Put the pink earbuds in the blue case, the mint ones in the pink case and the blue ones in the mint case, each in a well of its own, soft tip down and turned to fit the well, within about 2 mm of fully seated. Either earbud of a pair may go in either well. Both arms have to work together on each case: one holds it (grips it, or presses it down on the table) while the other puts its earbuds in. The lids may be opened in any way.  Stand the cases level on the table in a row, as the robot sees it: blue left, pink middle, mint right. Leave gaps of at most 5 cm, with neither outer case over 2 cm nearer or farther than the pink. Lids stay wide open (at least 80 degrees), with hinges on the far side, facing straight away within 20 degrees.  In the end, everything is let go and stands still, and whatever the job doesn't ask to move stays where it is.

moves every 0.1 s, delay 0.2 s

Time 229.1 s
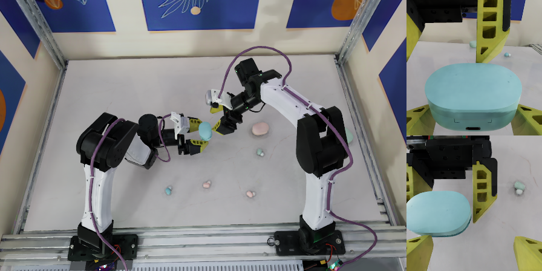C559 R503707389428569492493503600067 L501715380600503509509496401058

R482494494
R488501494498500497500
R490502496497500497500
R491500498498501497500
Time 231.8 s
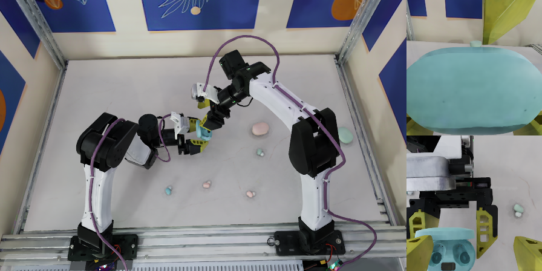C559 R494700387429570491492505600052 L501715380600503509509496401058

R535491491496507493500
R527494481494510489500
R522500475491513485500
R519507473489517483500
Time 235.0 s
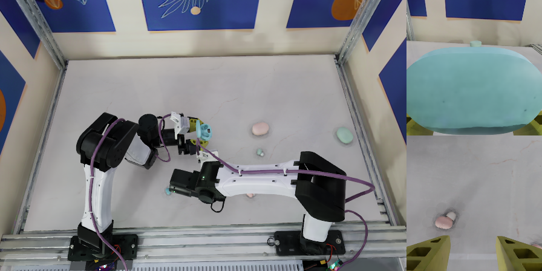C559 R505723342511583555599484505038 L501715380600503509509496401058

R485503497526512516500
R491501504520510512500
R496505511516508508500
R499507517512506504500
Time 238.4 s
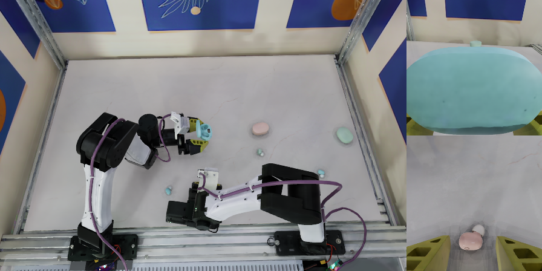C559 R500735344506564577599503490038 L501715380600503509509496401058

R497508501
R496506500
R496505499
R497504499
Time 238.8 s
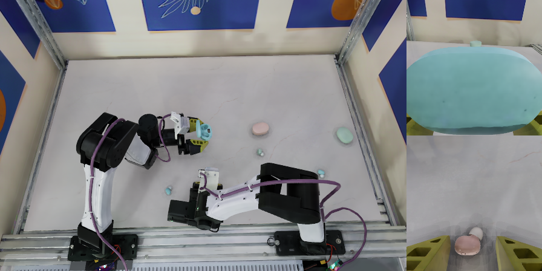C559 R500736345505564577600503491038 L501715380600503509509496401058

R498504499
R498504499
R498504499
R499503499
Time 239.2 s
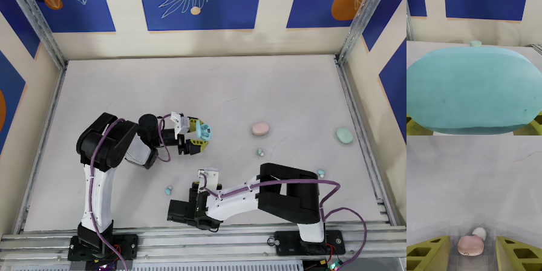C559 R500737345504564577600503492038 L501715380600503509509496401058

R499502499
R499501499
R499501499
hold
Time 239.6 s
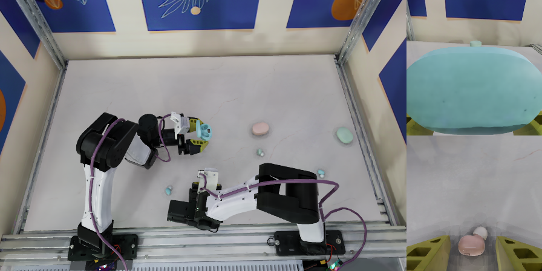C559 R499737345504564577600504492038 L501715380600503509509496401058

hold
R500500500499500500495
R500500500500500500495
R500499500500500500495
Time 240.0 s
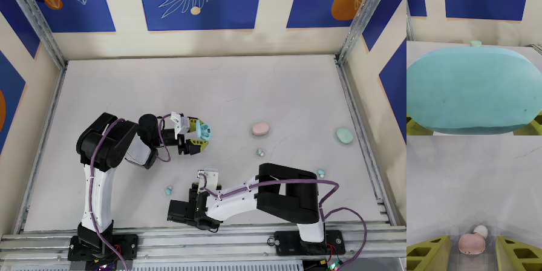C559 R499738345504565576600504492036 L501715380600503509509496401058

R500499500500500500495
R500499500500500500495
R500499500500500500495
R500499500500500500495
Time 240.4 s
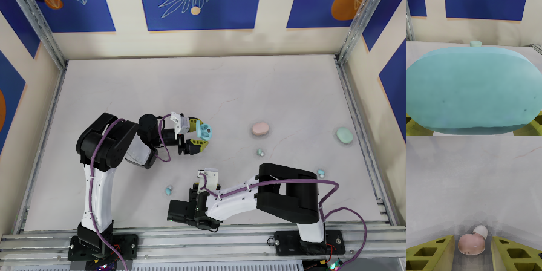C559 R499738345504565576600503492029 L501715380600503509509496401058

R500499500500500500495
R500499500500500500495
R500499500500500500495
R500499500500500500495
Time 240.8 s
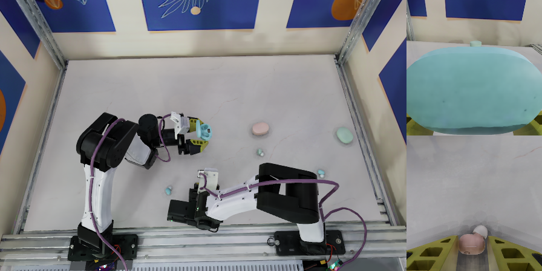C559 R499738345504565576600503492022 L501715380600503509509496401058

R500499500500500500495
R500499500500500500495
R500500500500500500495
R500500500500500500508
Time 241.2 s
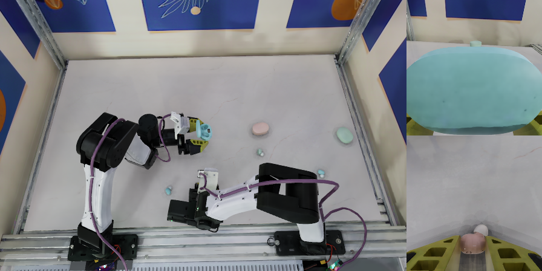C559 R499738345504565576600503492020 L501715380600503509509496401058

R500499500
R500500500
hold
R500486500
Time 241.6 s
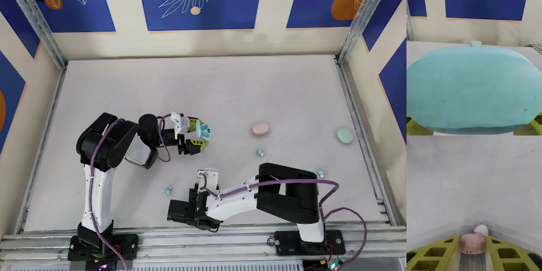C559 R499738345504565576600503492020 L501715380600503509509496401058

R500473500
R504466503494500498500
R505461507488500497500
R510467511482499495500
R516478510478497492500
R519485505475495491500
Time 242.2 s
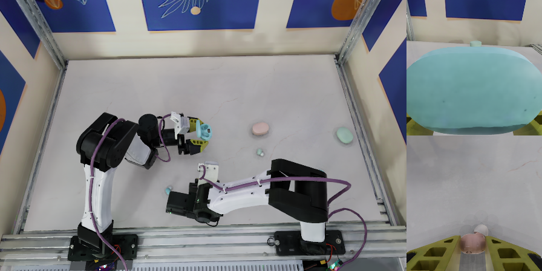C559 R500729348506571570599501490020 L501715380600503509509496401058

R518486500473493493500
R516480496473491497500
R515475494473490501500
R512471493474489505500
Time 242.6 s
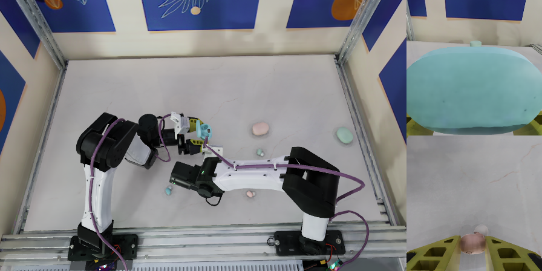C559 R507726352512585551599491492020 L501715380600503509509496401058

R509470493474489508500
R505471495475488510500
R502471497475487512500
R497471500476487514500
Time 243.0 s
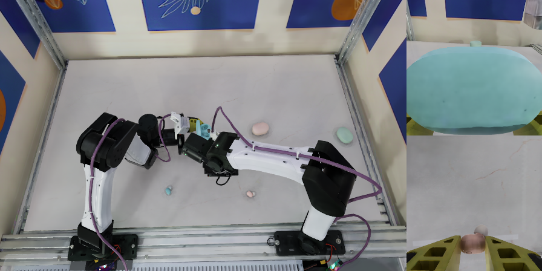C559 R512719354505596529600495499020 L501715380600503509509496401058

R494471502476486515500
R488474505477486517500
R484480507477486517500
R483485510478486518500
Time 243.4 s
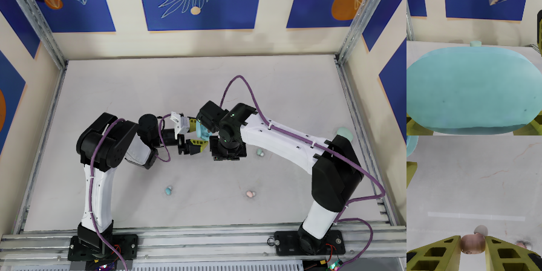C559 R512710359489599509599510506020 L501715380600503509509496401058

R482484514481487520500
R483479518485488524500
R484476522487489526500
R487474524490489528500
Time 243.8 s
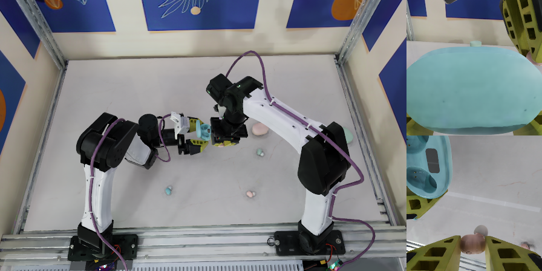C559 R510706368473596491595527511020 L501715380600503509509496401058

R489475525492490528500
R490481512494492522500
R489483509495493520500
R489483508496493519500
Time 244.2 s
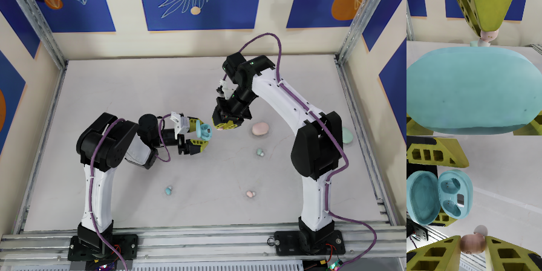C559 R510701380453587484586549513020 L501715380600503509509496401058

R488485507497494516500
R485493504498496513500
R483499500497497510500
R480502500498497510500
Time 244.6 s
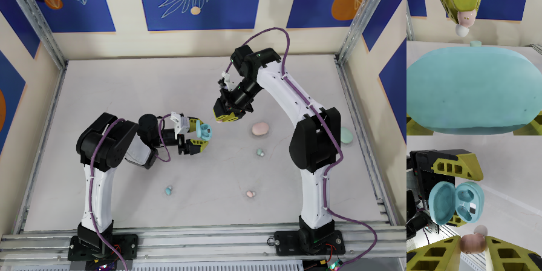C559 R509699383445581481580558516020 L501715380600503509509496401058

R481503502498498509500
R481504502499498508500
R481506500499498507500
R480507499499498506500
